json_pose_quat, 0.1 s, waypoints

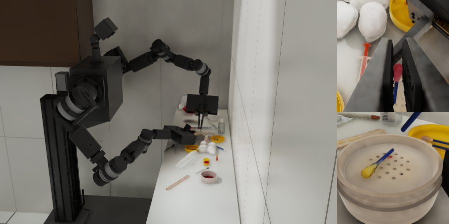R 486 8 25, 74 62 -26, 64 -77 0, 66. L 498 -9 83, -6 -67 -74, -100 5 3, 5. Camera 526 -1776 800, -10 93 -34, 99 10 0
{"right": {"position": [0.486, 0.008, 0.025], "rotation": [0.206, -0.746, -0.269, -0.573], "gripper": 0.066}, "left": {"position": [0.498, -0.009, 0.083], "rotation": [0.272, 0.647, -0.671, 0.239], "gripper": 0.005}}

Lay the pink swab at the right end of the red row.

{"right": {"position": [0.485, 0.010, 0.027], "rotation": [0.206, -0.748, -0.268, -0.571], "gripper": 0.059}, "left": {"position": [0.496, -0.009, 0.079], "rotation": [0.270, 0.650, -0.671, 0.232], "gripper": 0.000}}
